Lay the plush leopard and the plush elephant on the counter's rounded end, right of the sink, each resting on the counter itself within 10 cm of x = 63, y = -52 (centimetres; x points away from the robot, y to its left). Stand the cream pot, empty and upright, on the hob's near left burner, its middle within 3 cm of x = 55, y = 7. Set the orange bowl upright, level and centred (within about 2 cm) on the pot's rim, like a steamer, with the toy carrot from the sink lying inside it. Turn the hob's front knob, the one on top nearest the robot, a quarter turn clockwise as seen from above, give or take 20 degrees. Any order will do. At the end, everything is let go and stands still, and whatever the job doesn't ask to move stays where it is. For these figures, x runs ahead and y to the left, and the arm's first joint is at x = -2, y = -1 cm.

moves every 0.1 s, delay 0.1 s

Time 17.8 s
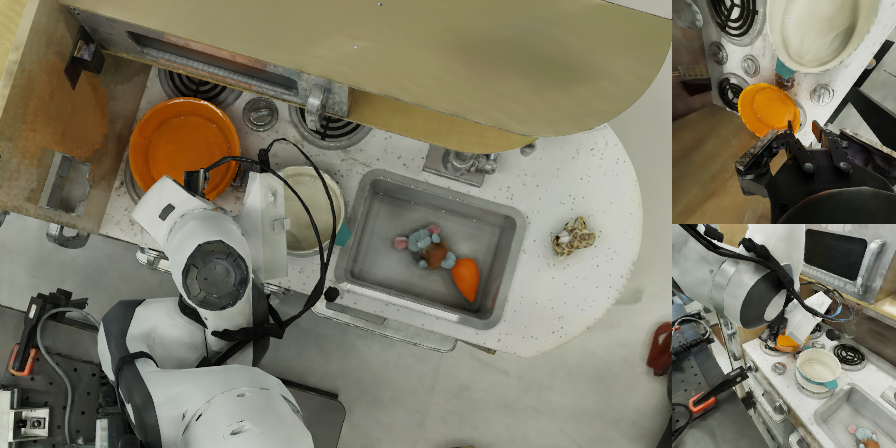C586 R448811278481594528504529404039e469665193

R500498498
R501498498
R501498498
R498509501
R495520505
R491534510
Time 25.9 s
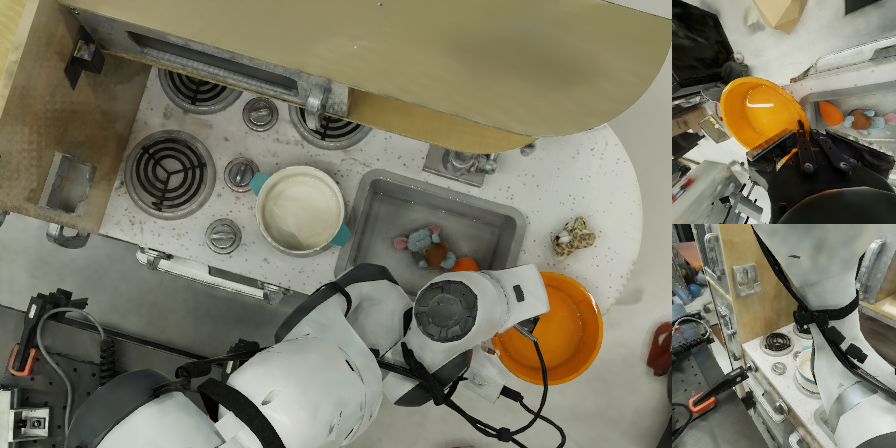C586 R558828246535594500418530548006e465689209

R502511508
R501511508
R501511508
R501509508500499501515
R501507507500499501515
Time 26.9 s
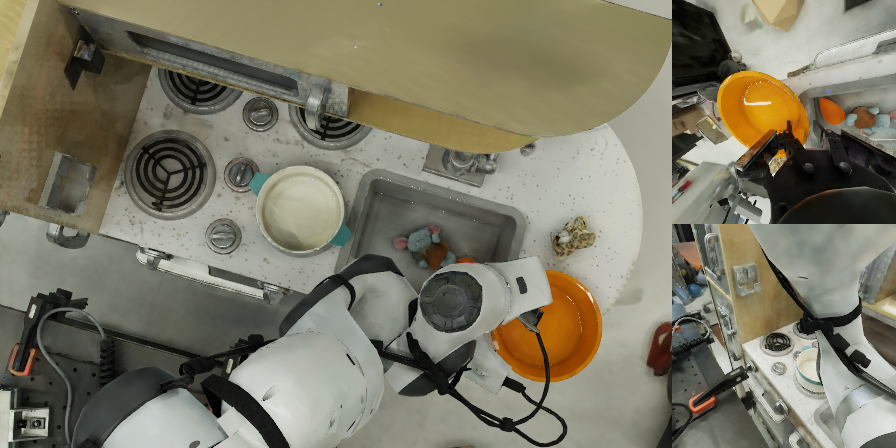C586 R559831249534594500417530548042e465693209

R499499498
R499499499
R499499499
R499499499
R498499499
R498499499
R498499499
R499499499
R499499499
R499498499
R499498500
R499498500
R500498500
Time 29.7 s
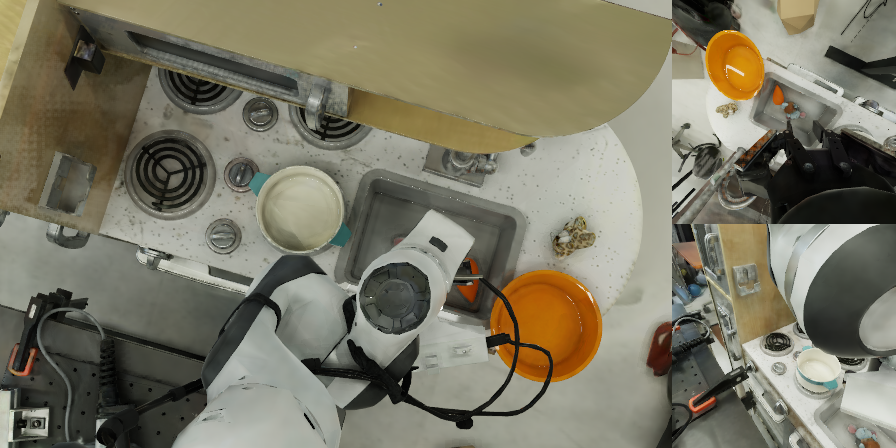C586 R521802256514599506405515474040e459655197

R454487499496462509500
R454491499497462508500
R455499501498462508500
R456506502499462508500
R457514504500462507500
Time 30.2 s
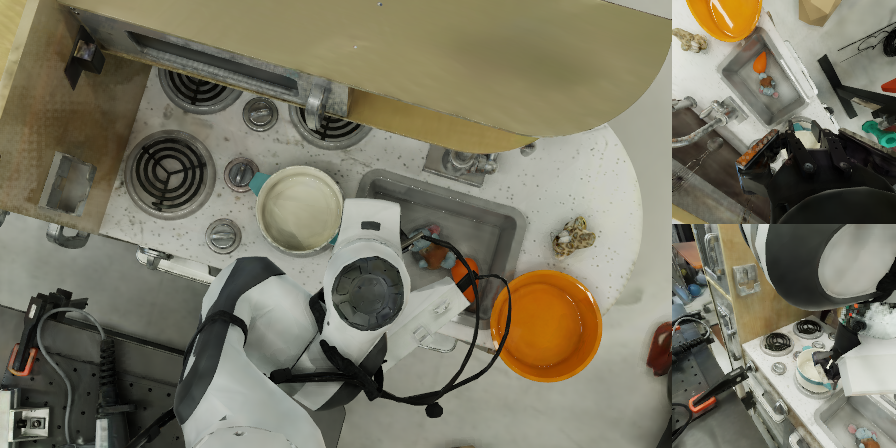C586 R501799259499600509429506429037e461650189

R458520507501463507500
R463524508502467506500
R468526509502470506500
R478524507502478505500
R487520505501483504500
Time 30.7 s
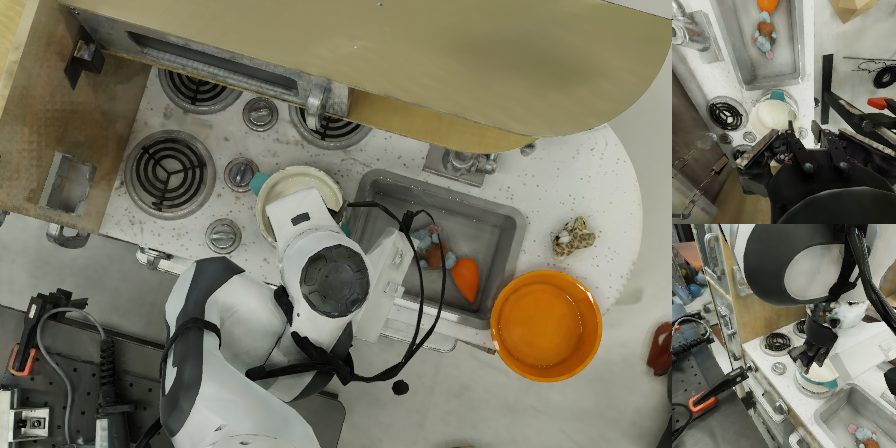C586 R483804263488599510467505406037e465652186

R498515502500491503500
R505511501499496501500
R509509500
R510508500
R510508500
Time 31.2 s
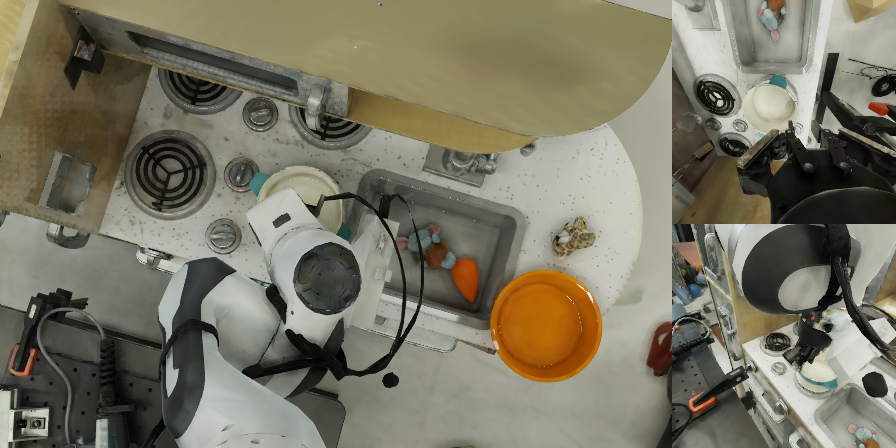C586 R480806263485598511476507403037e467655186

R510508500
R510508501
R509507501
R506505501
R503503501
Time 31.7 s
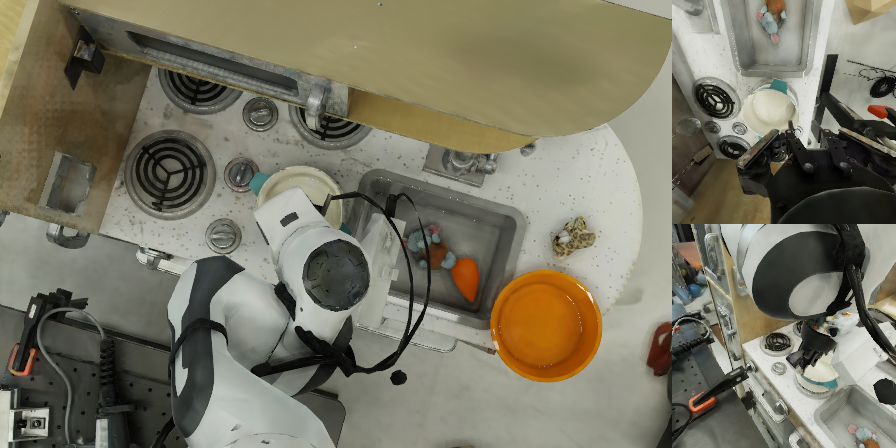C586 R482808263485598509475505403037e468656186

hold
hold
R499498499
R499498499
R499498499
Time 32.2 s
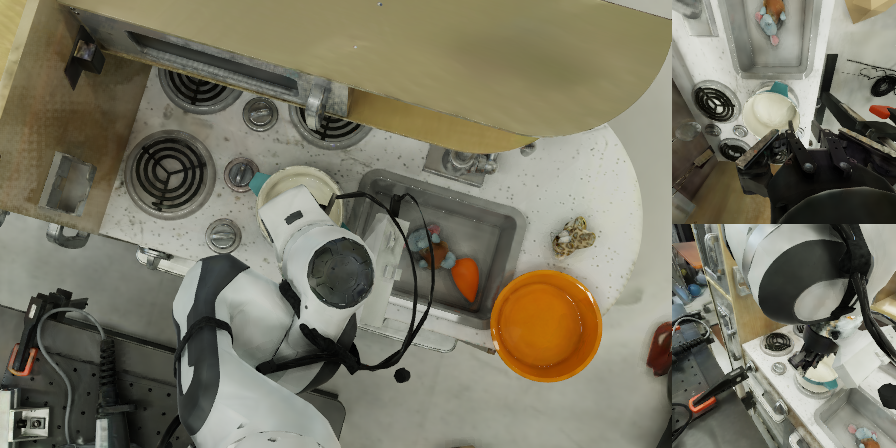C586 R482808263485598509474505404037e469657186

R499498499
R499498499
R499498499
R500498498
R500498498
R501498498
R500498499
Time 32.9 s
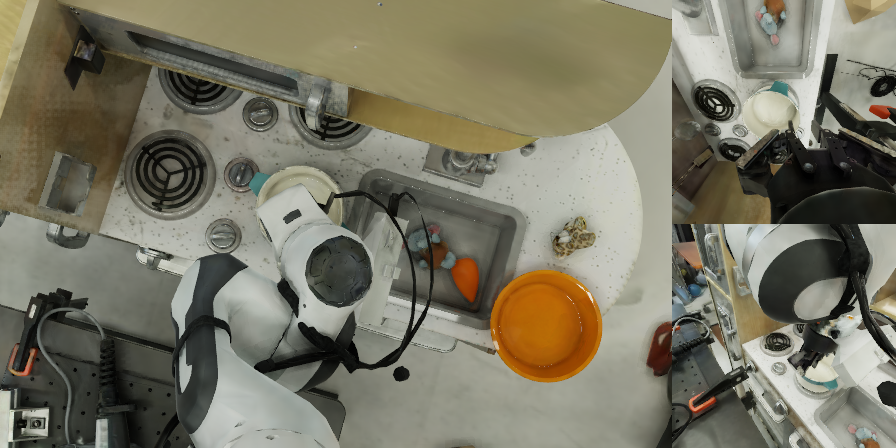C586 R482808263485598509474505403037e468657186

R499499499
R498499499
R498500498
R498500498
hold
hold
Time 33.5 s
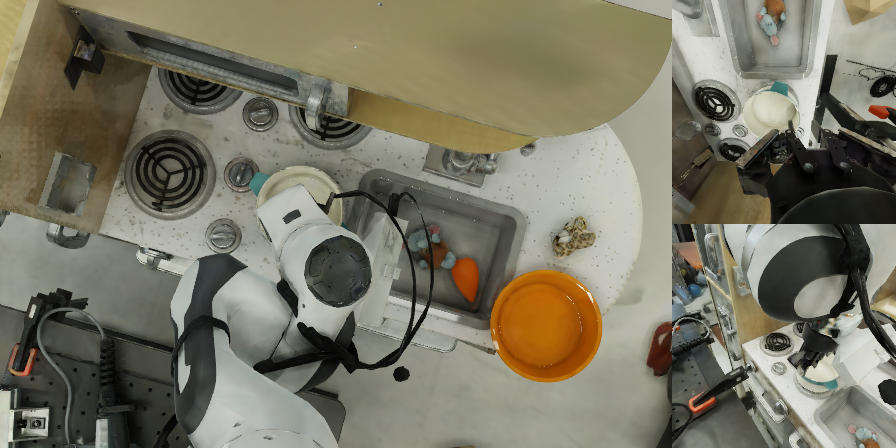C586 R482808263485598509474505403037e468657187

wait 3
R499510501
R498519502
R496531504
R494541508
R495542511
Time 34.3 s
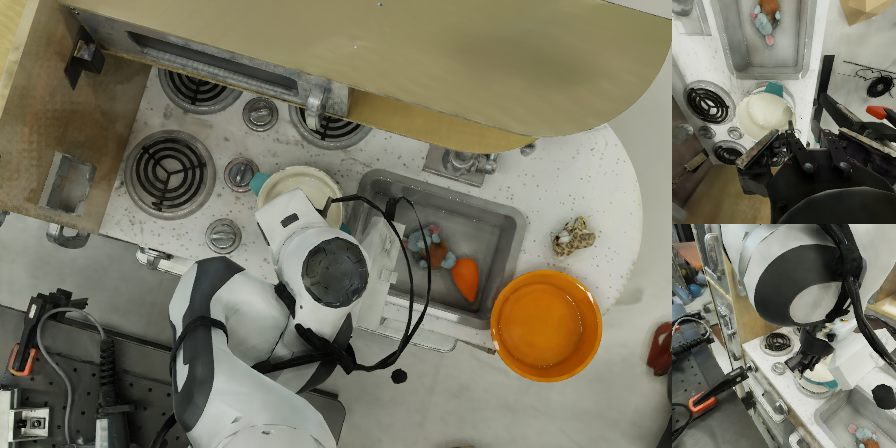C586 R481812261485599506475503403037e468659188

R497540513
R501530514503500500500
R504520513503500500500
R506513512503501500500
R506510511503501500500
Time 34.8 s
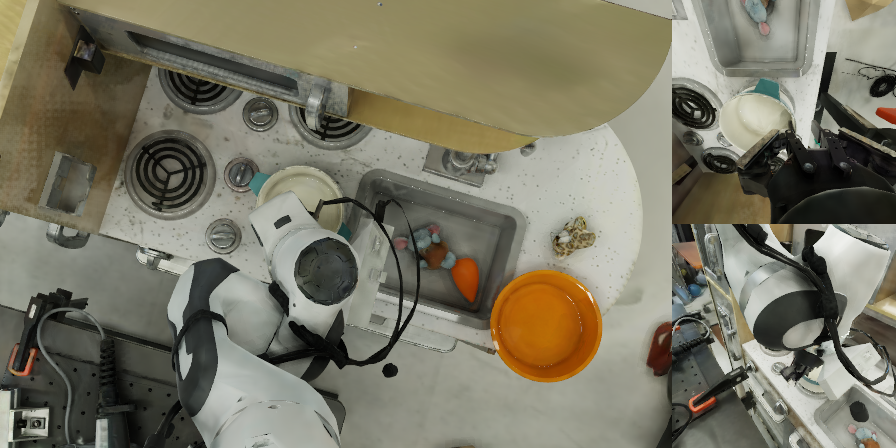C586 R479820262484599506475502403037e470665192

R505509511503500500487
R503509510503500500487
R502509509503500500491
R501508506
R500505504
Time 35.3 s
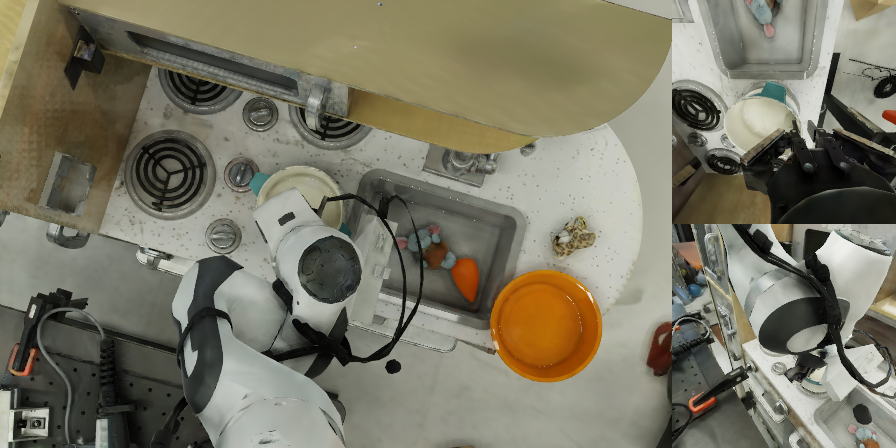C586 R480822264485598509474504403024e471667192

R500501502
hold
R500497499
R500497499
R499497499
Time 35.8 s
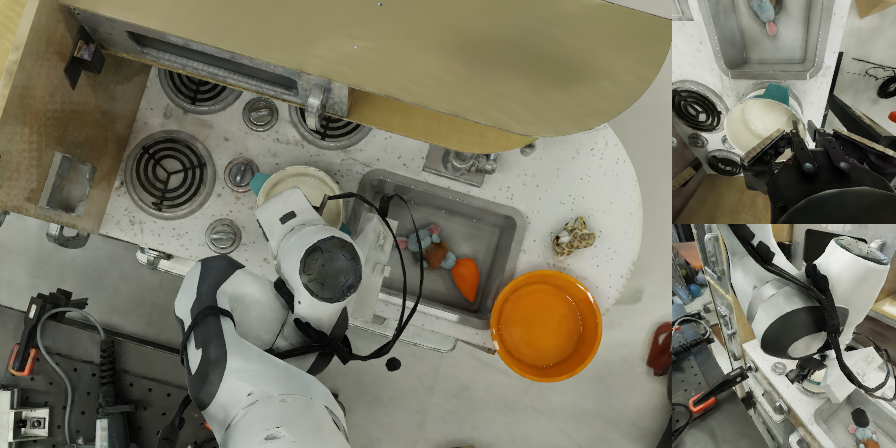C586 R480823265485598509474505404024e471668192

R499497499500500500492
R499497499500500500492
R499497498499500500495
R499498498
R499498498
R499498498
R499498498
R499498497
R499499497
R498499497
R498500497499500500492
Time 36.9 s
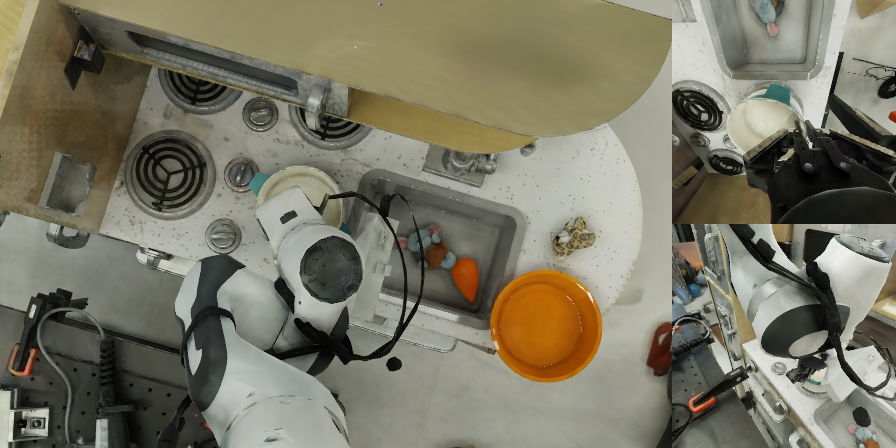C586 R480822265485598510474505404015e471668192

R499500498499500500492
R500500498499500500486
R500500499500500500492
R500500500500500500495
R501500500500500500495
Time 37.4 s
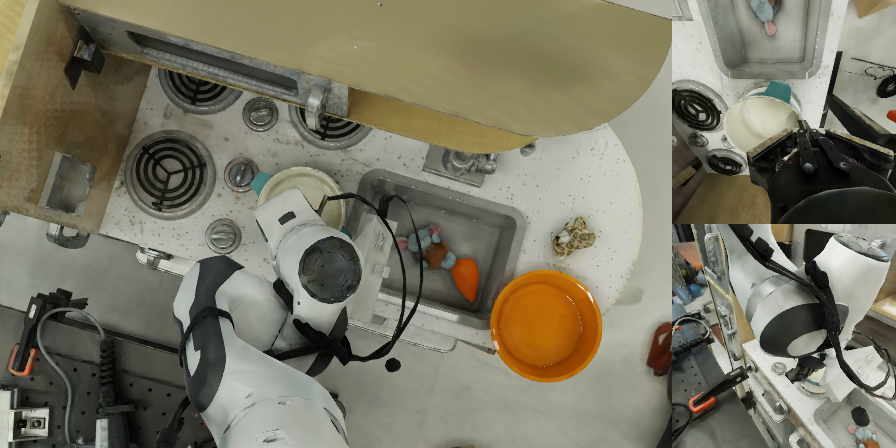C586 R480822264485598509474505404005e471667192

R501500500500500500495
hold
R500487500
R500474499
R488464503500494500495
R477457506500488501495
R463466510500480501495
R455479513501474500495
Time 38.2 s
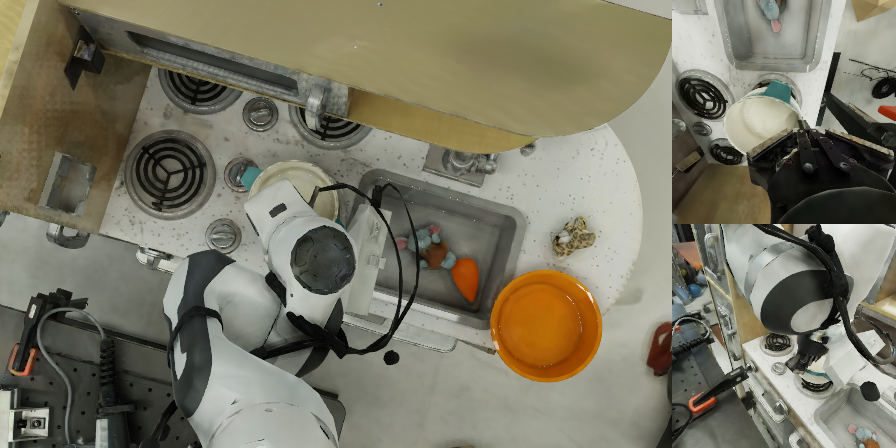C586 R475812266484598507482504402005e468661191

R450491516501471500495
R449500519501469500495
R449503523501468501495
R450504526501468501495
R456511528502471501495
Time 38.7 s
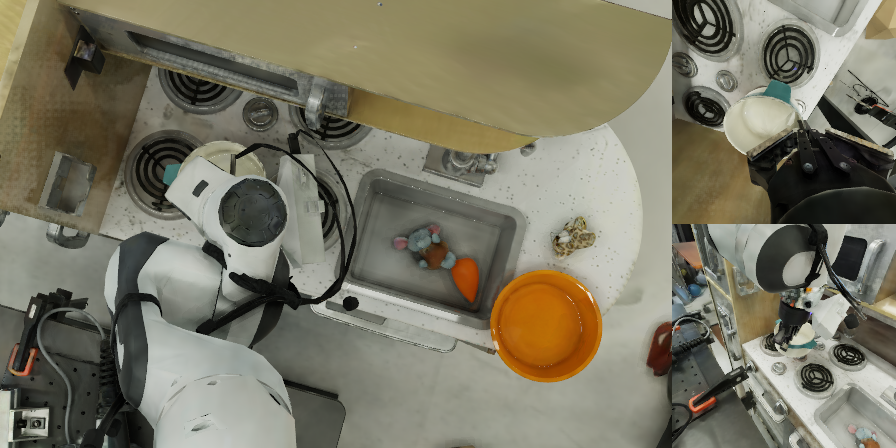C586 R455809271483599499520503402005e463659196

R462518529502474501495
R475529525502482502495
R485537521502489503495
R495538516502494503495
R501536513502496502495
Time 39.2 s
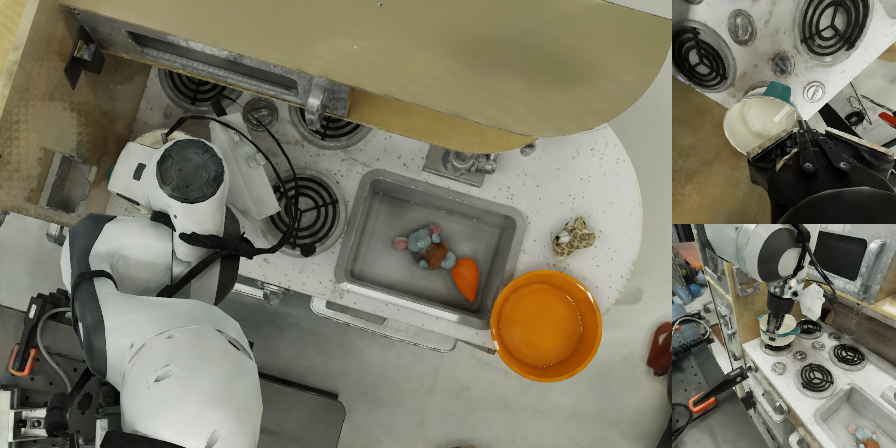C586 R443815276484599495540502409005e460663202

R503527513503498501495
R503518514503498501495
R502512515504498501495
R502508515504498501495
R501508514504498501495
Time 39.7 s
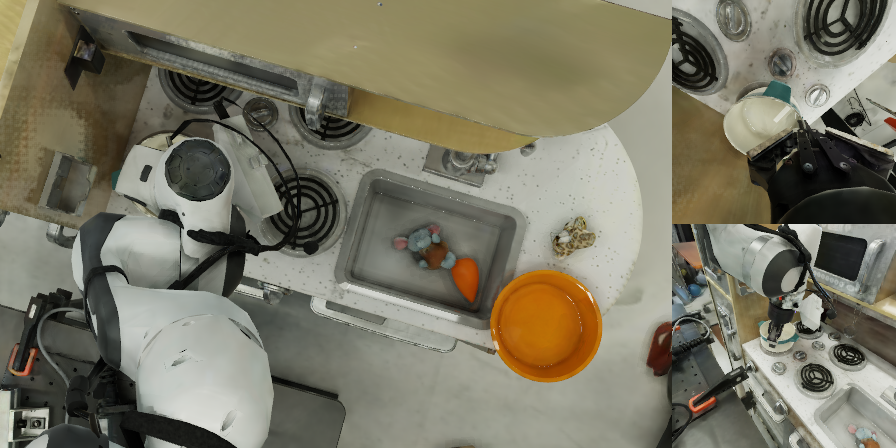C586 R444819276483598494541502409005e461668204

R501508513503499501495
R500508511503499501495
R499507508
R500505504502500501514
R500502502501500500514
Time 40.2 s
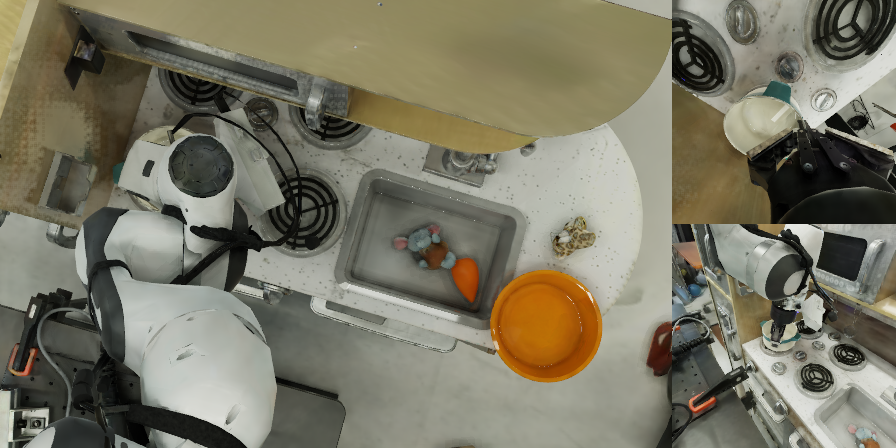C586 R444821279482598497542505409006e462670205

R501499500500500500532
R501498499500500500522
R500498498500500500519
R500498498499500500512
R500498498
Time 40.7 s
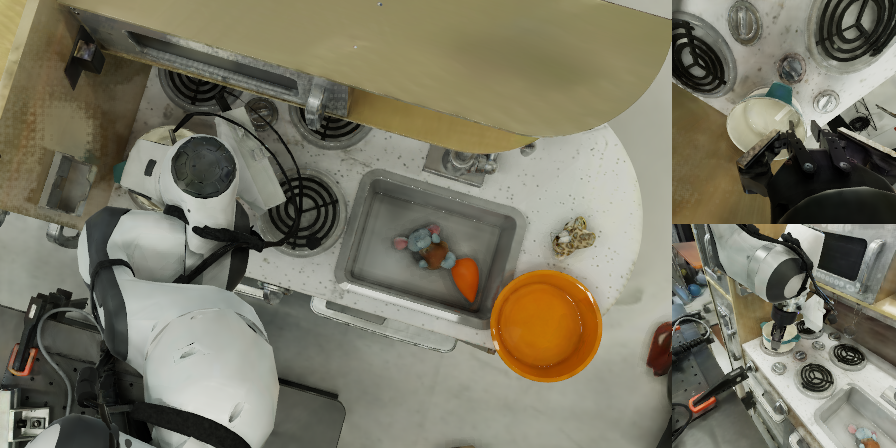C586 R444822280482598497542505410038e462671205

R500498498
R500498498
R500498498
R500498498
R500498498
R500498498
R500498498
R500498498
R500498498
R499498499
R499498499
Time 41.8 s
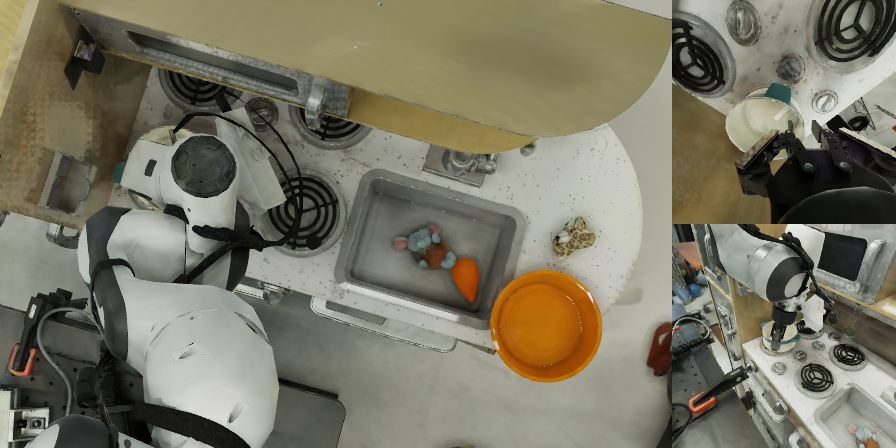C586 R445822279483598497542504410038e462670205

R498499499
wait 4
R501489499
R503478500
R508461499500502500500
R512447498500503499500
R520457486500513495492
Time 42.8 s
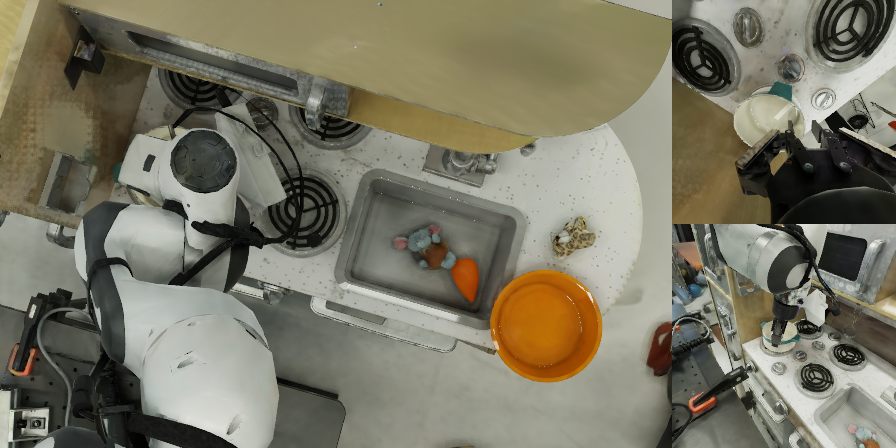C586 R445814280482598497541505409038e461666203

R526472474499523491492
R525501466499529489492
R522524467501531489500
R514541478502522491500
R506550489503514494500
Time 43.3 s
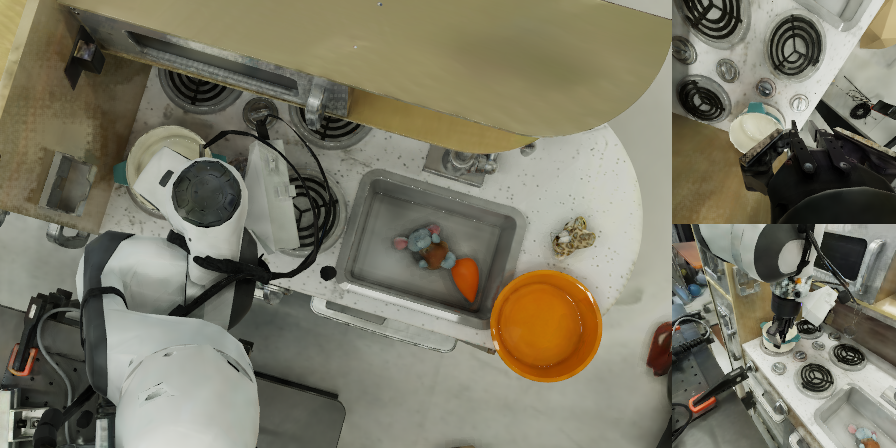C586 R455812269492600498511499401027e458658201

R501549501503507497500
R500548507503503498500
R502541511503501499500
R504536513504500498500
R505526514504500498500
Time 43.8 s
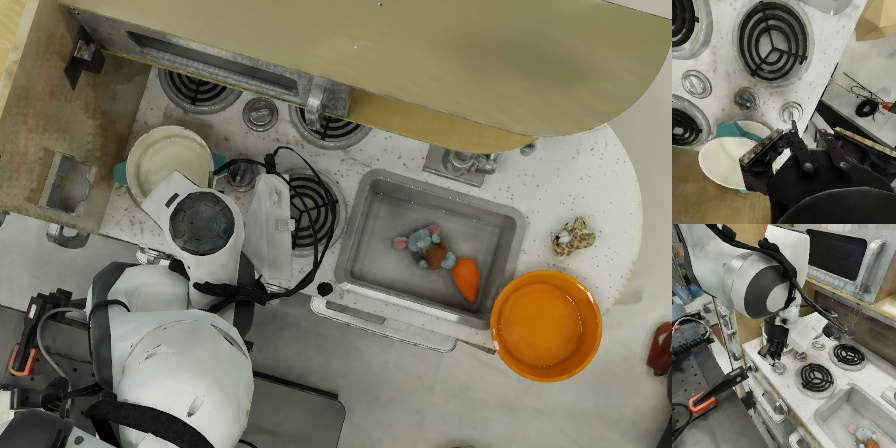C586 R454825266494600498505499400027e456664207

R504518513504500498500
R504513512503500499500
R504510512503500499500
R503509511503500499500
R502509509503500499500
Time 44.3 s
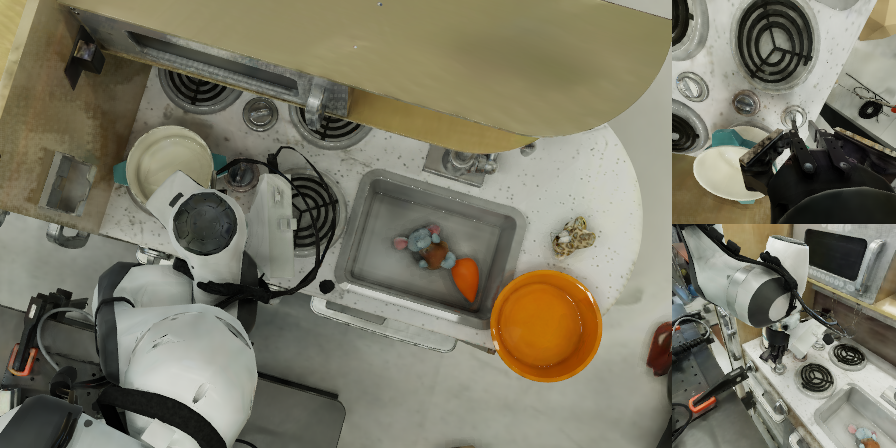C586 R455828267495600499505500400027e456668209

R501509508
R501508505
R501505503
R501502502
hold
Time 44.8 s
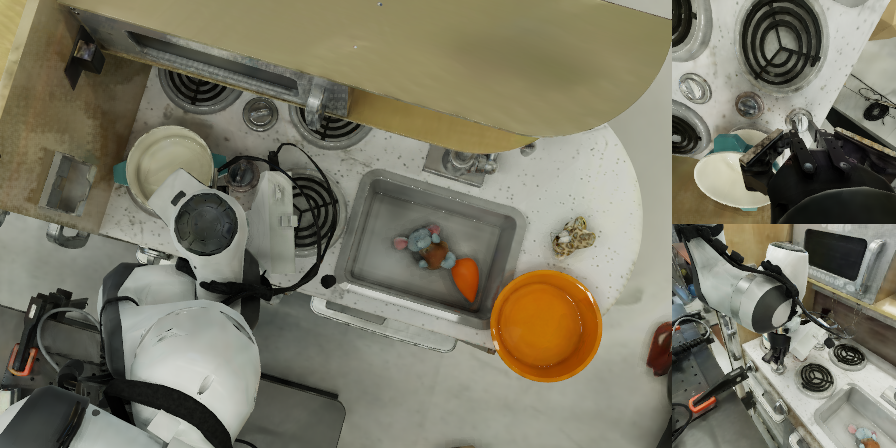C586 R455831269495600502505502400027e457670210

R501497500
R500497499
R500498499500500500491
R500498498500500500491
R500498498499500500487
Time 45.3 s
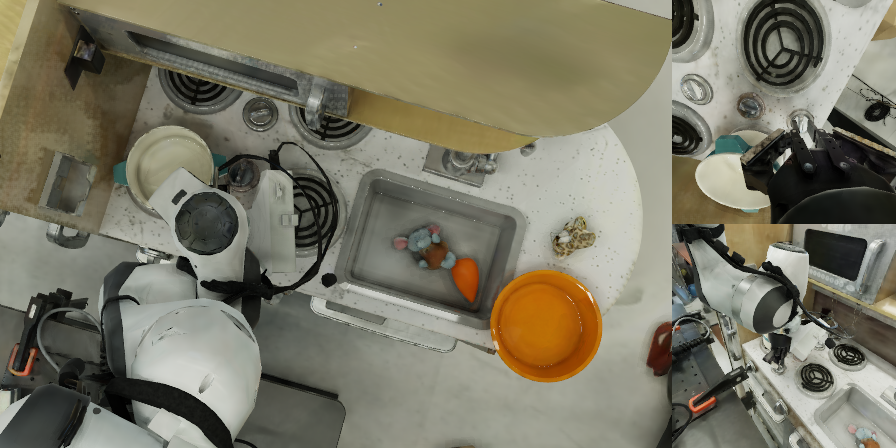C586 R455831270495600502505502400017e457670210

R500498498499500500493
R500498498
R500498498
R500498498
R500498498
R500498498
R500498498
R499498498
R499498498
R499499498500500500493
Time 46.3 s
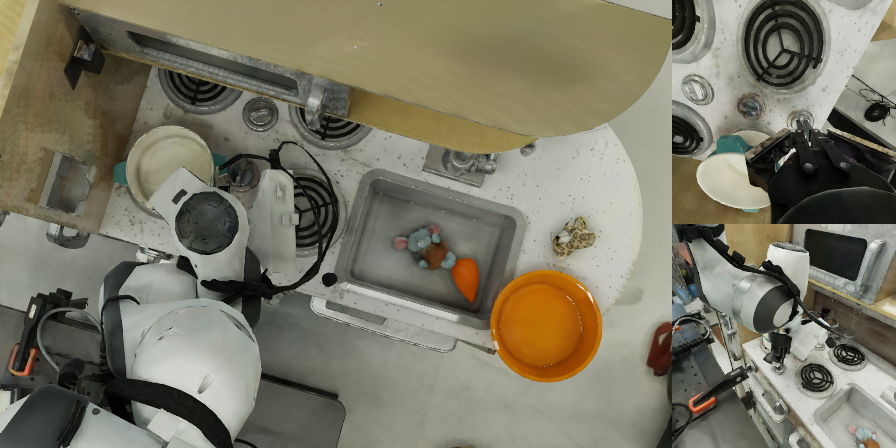C586 R456830270495600502505502400010e457670210

R498499498500500500493
R498500498499504500491
R498500498499508500492
R498500498499516500492
R498500498498522500492
